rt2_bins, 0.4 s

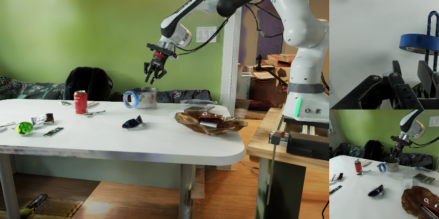R 714 83 174, 21 46 -86, 94 13 30, 29. Camera -30 1141 352, 51 -83 -25, -85 -52 0

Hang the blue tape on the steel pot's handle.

0 128 128 128 128 129 128 172
